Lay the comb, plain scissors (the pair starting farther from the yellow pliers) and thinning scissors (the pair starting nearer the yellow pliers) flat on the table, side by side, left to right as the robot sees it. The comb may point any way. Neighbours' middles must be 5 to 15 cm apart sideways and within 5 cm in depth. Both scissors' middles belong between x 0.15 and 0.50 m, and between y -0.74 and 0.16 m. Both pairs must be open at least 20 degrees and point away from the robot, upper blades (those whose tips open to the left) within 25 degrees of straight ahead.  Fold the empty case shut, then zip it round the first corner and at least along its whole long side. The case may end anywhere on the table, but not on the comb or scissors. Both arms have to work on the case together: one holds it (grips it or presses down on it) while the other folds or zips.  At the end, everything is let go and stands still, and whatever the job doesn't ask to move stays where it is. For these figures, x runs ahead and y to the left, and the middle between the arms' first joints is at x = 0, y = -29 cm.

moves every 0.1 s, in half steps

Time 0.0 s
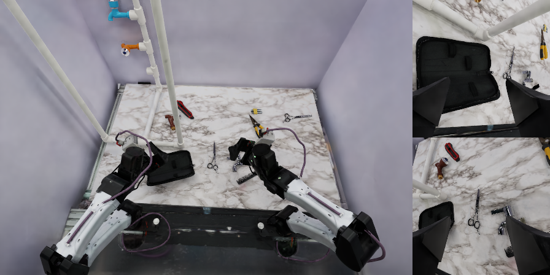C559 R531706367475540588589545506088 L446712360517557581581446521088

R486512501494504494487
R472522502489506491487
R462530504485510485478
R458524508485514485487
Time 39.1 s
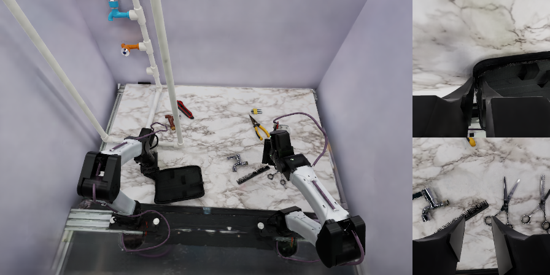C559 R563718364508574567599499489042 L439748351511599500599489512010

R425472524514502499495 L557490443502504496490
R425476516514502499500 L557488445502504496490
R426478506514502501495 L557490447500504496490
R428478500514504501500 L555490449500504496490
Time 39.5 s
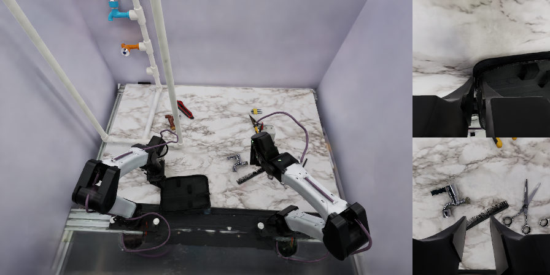C559 R549718364503572569600499496037 L447748342511599500599489507010

R428478494514504501500 L550488457
R425478492514504501500 L542490461502500496490
R425480488512504501495 L530490472
R425482488512506499495 L523488483
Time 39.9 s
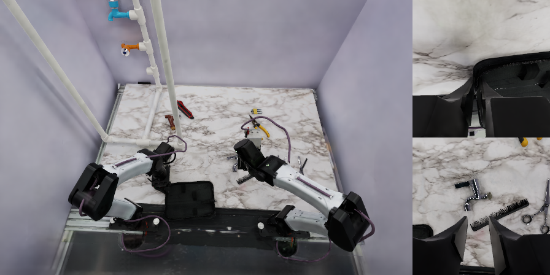C559 R535717360498569572600501502034 L452748336511599499599489505010

R450484495510508499500 L517488491502498494490
R449486493510508497500 L514492497
R447486489508506498500 L512494499
R449486491508506498500 L510496499
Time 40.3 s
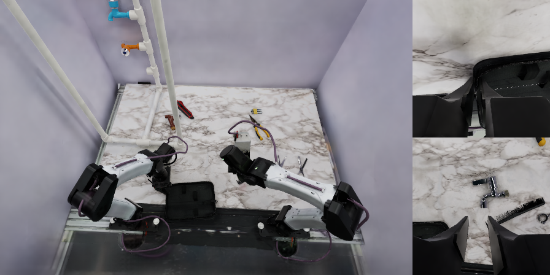C559 R524716357495567574600501505032 L453748336511599499599490505010

R441488481508502498494 L510498499
R445490477510504497494 L510502499
R449490479510502495500 L510504499
R444490469510502495500 L510504499
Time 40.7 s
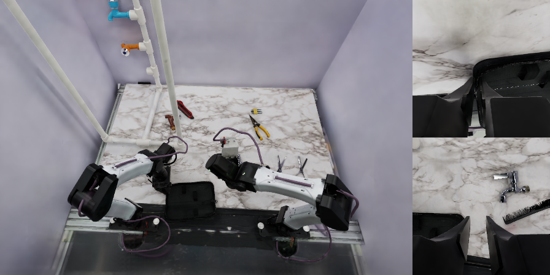C559 R513717351491566575599502510027 L453748336511599499599489505010

R448492465510502495500 L510504499
R456490469510504495500 L510502499
R461494456510502495500 L510502499
R469494452512502495500 L512502499
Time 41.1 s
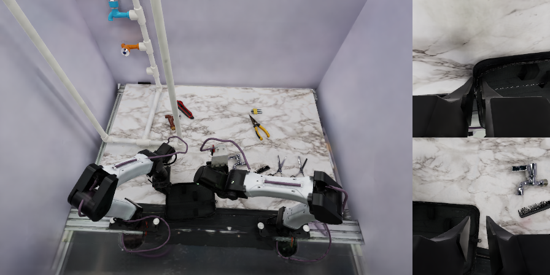C559 R504717343487565575599503514027 L453748336511599500599489505010

R477494457512504495500 L510504499
R477494449512502495500 L510502499
R479494447512504495500 L510502499
R483494453512504495500 L510502499
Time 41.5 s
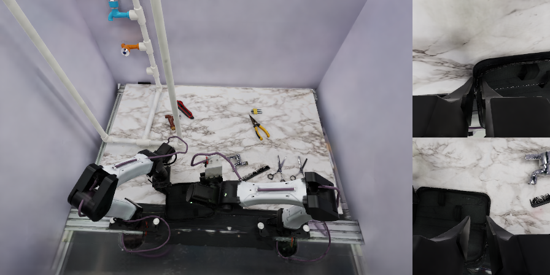C559 R498717333484563575598503519027 L453748336511599500599489505010

R481496445512502495500 L510502499
R483496445514502495500 L510504499
R485494449514502495500 L510502499
R481496443514502495500 L510502499
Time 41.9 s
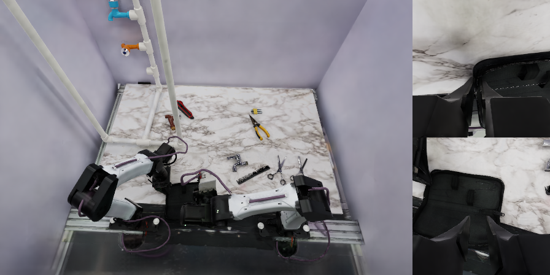C559 R493718322480563575597504523027 L453748336511599500599489505010

R483496445516502495500 L510504499
R483496449516502495500 L510504499
R481500445516500495500 L510502499
R481504445518498497500 L510502499
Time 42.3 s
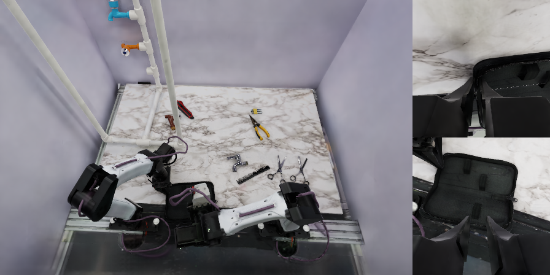C559 R487720309477562575596504526027 L453748336511599500599489505010

R481504451518498497500 L510502499
R483518455520496497500 L512502499
R486526463520496497500 L512502499
R486528471520496497500 L510502499
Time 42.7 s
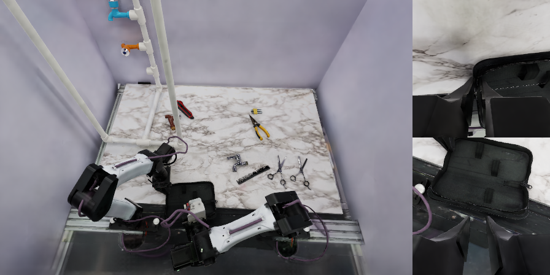C559 R484724300474560576595504530027 L453748336511599500599489505010

R489516487518498497500 L510502499
R488512495516498501500 L512502499
R488510501514498503500 L510504499
R488514501514498503500 L512502499
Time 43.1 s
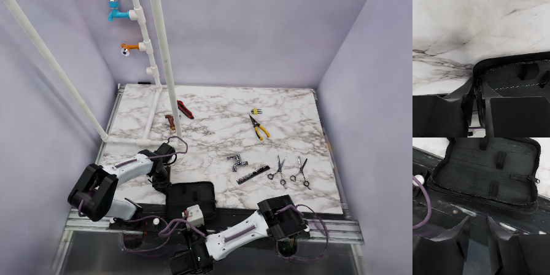C559 R482729296472559576595503532027 L453748336511599500599489505010

R492520500516496501500 L510502499
R498522504516498499500 L510502499
R502520508518498497500 L510502499
R503518510516498497500 L510502499
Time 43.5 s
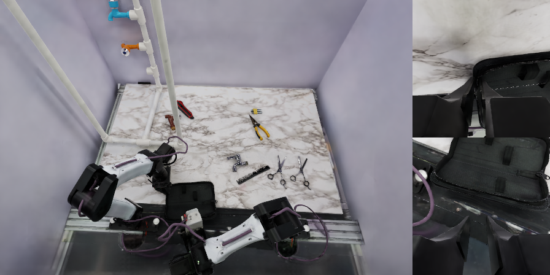C559 R480732294470558576594505534027 L453748336511599500599489505010

R503518510518498497500 L512502499
R504518508516498495500 L512502499
R505512510518498495500 L510504499
R507508512516498495500 L510502499
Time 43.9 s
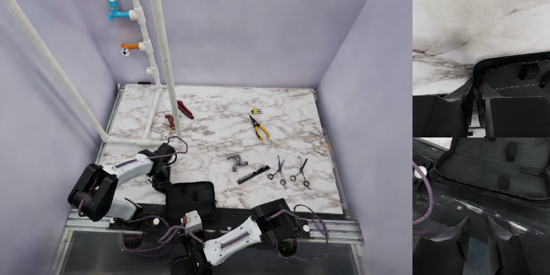C559 R480734293469557576594505535027 L453748336511599500599489505010

R509502516516498495500 L510502499
R509502516516500495500 L512502499
R509500516516500493500 L512502499
R509498516516500493500 L510502499
